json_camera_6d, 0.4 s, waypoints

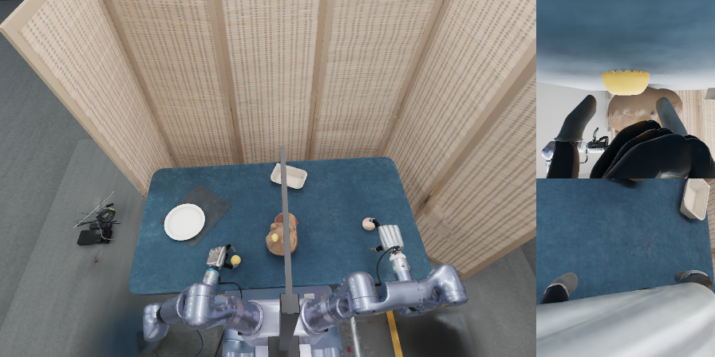R 431 233 1263, -47 9 88, 2 -99 12, 102, tips -9 66 143, -14 158 146, -23 84 86, -35 87 69, -52 89 61. L -158 373 1434, 90 7 43, -20 -81 55, 59, tips 31 90 125, 48 139 139, 41 86 80, 48 89 59, 62 90 47. Camera 1427, -3 -56 -83
{"right": {"position": [0.431, 0.233, 1.263], "rotation": [-0.880, -0.072, -0.469, 0.020, -0.993, 0.116], "gripper": 0.102, "thumb": [-0.009, 0.066, 0.143], "index": [-0.014, 0.158, 0.146], "middle": [-0.023, 0.084, 0.086], "ring": [-0.035, 0.087, 0.069], "little": [-0.052, 0.089, 0.061]}, "left": {"position": [-0.158, 0.373, 1.434], "rotation": [-0.387, 0.578, 0.718, -0.201, -0.813, 0.547], "gripper": 0.059, "thumb": [0.031, 0.090, 0.125], "index": [0.048, 0.139, 0.139], "middle": [0.041, 0.086, 0.080], "ring": [0.048, 0.089, 0.059], "little": [0.062, 0.090, 0.047]}}

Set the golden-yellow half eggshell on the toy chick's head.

{"right": {"position": [0.431, 0.233, 1.263], "rotation": [-0.880, -0.072, -0.469, 0.020, -0.993, 0.116], "gripper": 0.102, "thumb": [-0.009, 0.066, 0.143], "index": [-0.014, 0.158, 0.146], "middle": [-0.023, 0.084, 0.086], "ring": [-0.035, 0.087, 0.069], "little": [-0.052, 0.089, 0.061]}, "left": {"position": [-0.155, 0.383, 1.450], "rotation": [-0.386, 0.577, 0.719, -0.199, -0.814, 0.546], "gripper": 0.066, "thumb": [0.030, 0.091, 0.125], "index": [0.048, 0.139, 0.139], "middle": [0.041, 0.086, 0.080], "ring": [0.048, 0.089, 0.059], "little": [0.062, 0.090, 0.047]}}
